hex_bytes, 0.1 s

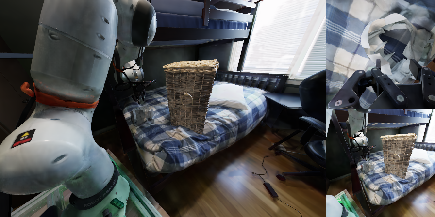R -229 332 807, 3 99 17, -57 16 -81, 57. Camera 550, -4 46 89, 100 9 0

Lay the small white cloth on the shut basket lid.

7FF7E282181F7DC654597
